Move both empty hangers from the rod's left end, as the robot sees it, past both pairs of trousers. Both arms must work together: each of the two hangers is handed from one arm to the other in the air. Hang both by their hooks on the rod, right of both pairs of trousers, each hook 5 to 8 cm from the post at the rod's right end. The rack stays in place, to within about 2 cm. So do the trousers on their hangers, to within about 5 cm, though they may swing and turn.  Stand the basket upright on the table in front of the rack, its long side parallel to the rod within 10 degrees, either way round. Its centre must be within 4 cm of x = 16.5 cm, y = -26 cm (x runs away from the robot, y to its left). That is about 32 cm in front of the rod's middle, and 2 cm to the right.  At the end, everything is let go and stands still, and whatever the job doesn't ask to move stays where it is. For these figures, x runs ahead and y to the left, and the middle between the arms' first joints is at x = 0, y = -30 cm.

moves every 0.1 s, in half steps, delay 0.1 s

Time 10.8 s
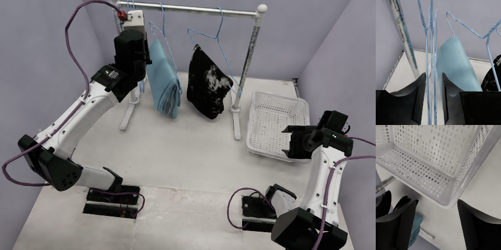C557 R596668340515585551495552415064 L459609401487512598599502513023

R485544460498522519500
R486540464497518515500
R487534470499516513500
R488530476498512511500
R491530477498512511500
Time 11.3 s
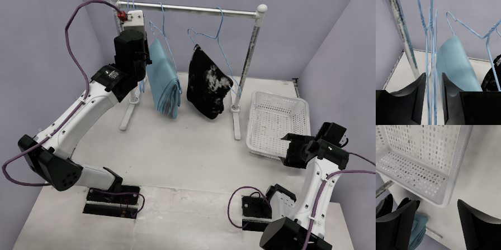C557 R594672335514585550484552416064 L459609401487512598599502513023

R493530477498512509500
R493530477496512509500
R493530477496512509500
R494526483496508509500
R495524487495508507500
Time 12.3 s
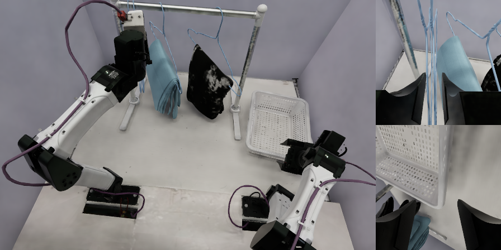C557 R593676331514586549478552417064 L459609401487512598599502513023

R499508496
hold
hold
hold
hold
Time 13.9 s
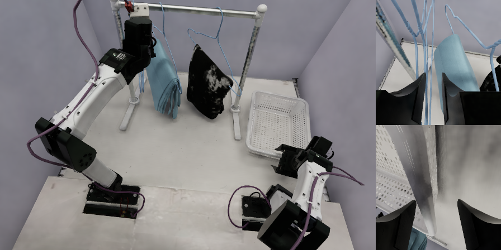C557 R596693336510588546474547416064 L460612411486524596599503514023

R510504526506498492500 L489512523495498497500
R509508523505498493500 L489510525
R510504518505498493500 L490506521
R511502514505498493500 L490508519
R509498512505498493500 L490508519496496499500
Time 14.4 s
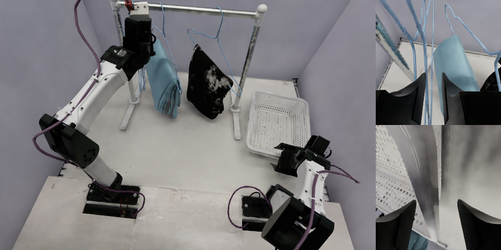C557 R597695338511587548475549416064 L460614414486526596599503513023

R509498510503498493500 L489506517
R508498508503498493460 L489506515
R508498508503498493460 L487508507
R506498507501498494460 L489506505
R503498505501498496475 L489506505
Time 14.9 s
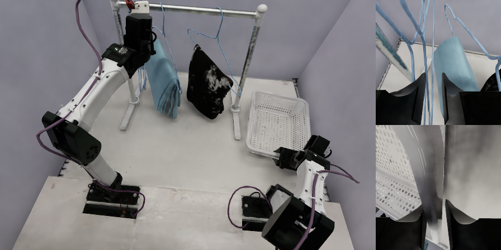C557 R598694339512586549476551417021 L460614416486527595599503514023

R500500502500498498480 L489504505
R502502498498500500485 L489504505
R502502498498500500485 L493504504
R500502498498500500485 L498502502
hold
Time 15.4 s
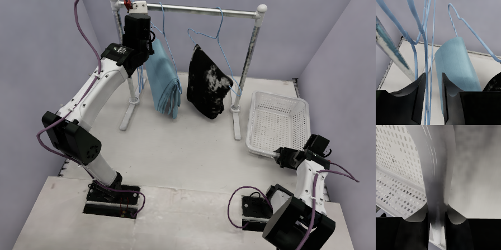C557 R598694340513586550477551417016 L458615416484528595599502515023

hold
hold
hold
R499502496
R499502496
R499502496
R499502496
R499502496
R499502496
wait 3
R499480496 L501498496
R500460498 L503498493
R492440483495498503490 L503496485
R486426474495494503490 L501494477
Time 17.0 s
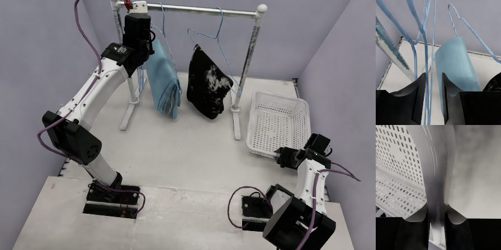C557 R597692338512588546476548416016 L458615416484528595599502516023

R487414468500488502490 L501490467
R490404465508484500490 L501488461
R496412464516482496490 L496482454
R497422468523476495490 L489480451
R496440472525470494490 L486484458
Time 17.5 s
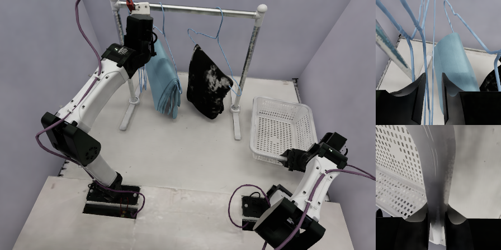C557 R598682327510592539476540411016 L461614413486528595599502513023

R498452474527464494490 L488492464
R505458487527460492490 L488502474
R511460495529458491490 L489508480
R516460509528454489490 L488506482
R522462516528452489490 L488504482
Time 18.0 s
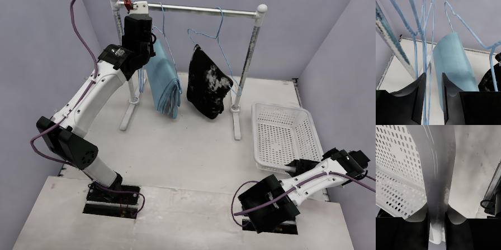C557 R599681318502592540486540409016 L461612410486528595599502514023

R526462525528452489490 L488502484
R530464532528450489490 L488502484
R529466538529450491490 L491500486
R530466542529452491490 L493498489
R529466547529452493490 L497498495
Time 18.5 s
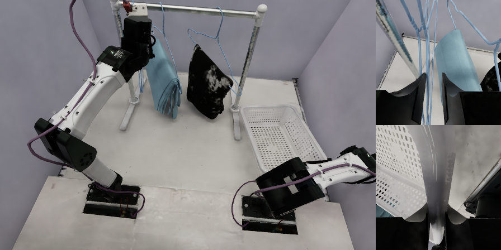C557 R604680317490591540510541409016 L459612408484528595599502516023

R530468549529452493490
R527468553529448493490 L500504502
R525470556529448493490 L501504504
R521470557529448493490 L501504504
R519470555531448493490 L501502504
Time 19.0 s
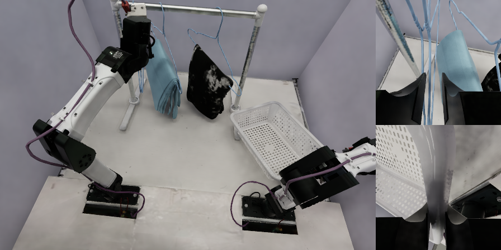C557 R611680320480591537537542417016 L459612408484527595599502516023

R512470555532448495490 L500502502
R508470552532448495490 L500502502
R501470551532450497490 L500502502
R495470548533450499490
R488470546531450501490 L502502502
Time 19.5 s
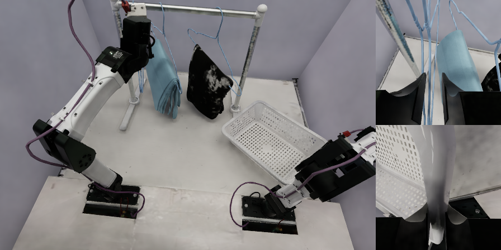C557 R616680325474591533564542436016 L459612408484527595599502516023

R484470545530450504490 L502502502
R476470547527452508490 L502502502
R471470545523452511490 L502502502
R464470547516454517490 L502502502
R459470546510454518490 L502502502
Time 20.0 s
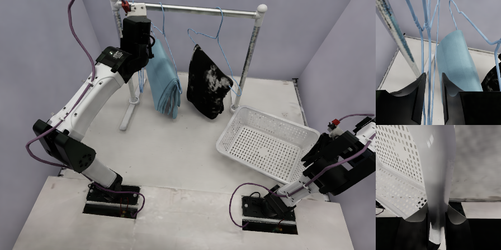C557 R616680329465590527581543461016 L459612408484527595599502516023

R451470548504456520490
R445472545501458520490
R436472543498460519490
R427474541496464517490
R415474542495468515490
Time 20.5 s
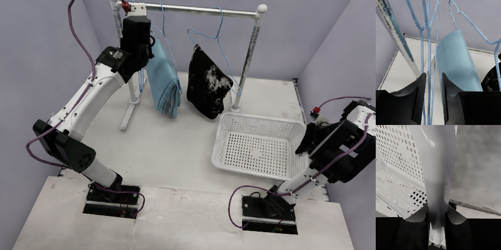C557 R610679338455589512588546485016 L459612408484527595599502516023

R406474540495474515490
R397472536497482515490
R391472533497490515490
R407472525497500515490
R402474522499506515490
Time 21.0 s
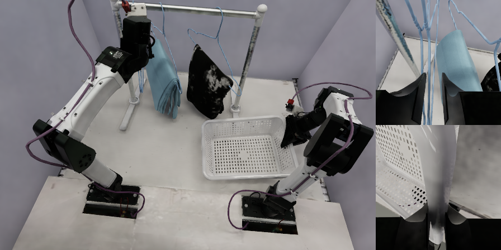C557 R596679344454589498589546502016 L459612408484527595599502516023

R398474521503510514490
R398474519505512515490
R385470518508512517490
R383464516510516516490
R383466516510518518490
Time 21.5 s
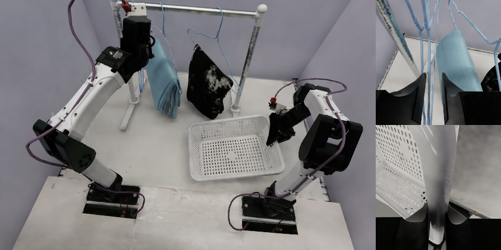C557 R582681346456590494590544503016 L459612408484527595599502516023

R377468511511518520490
R377474508511520520490
R381476507511520520490
R382482502511522520490
R385486499511522520490
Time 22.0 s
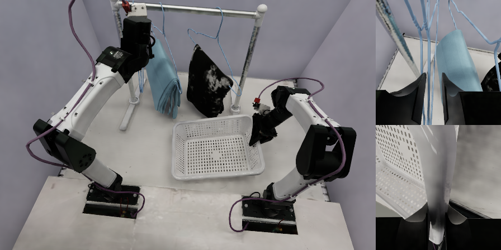C557 R564681345456590497590544501016 L459612408484527595599502516023

R390492496511522520490
R394496493510520518490
R397500489508520519490
R410500492508518517490
R415504488508516517490
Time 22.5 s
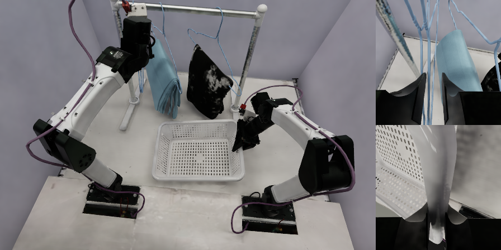C557 R548685339454589499589546495016 L459612408484527595599502516023

R426506488507516515490
R436504488507514513490
R448502487507510511490
R461500490506506509490
R470496495506504509490
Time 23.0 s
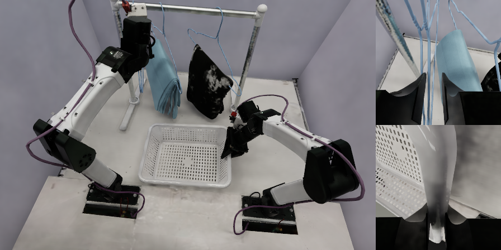C557 R539690335452588500588548492016 L459612408484527595599502516023

R477500499506504509490
R482502502506504509490
R484504504506504509490
R484504504506502509490
R485500505506502509490
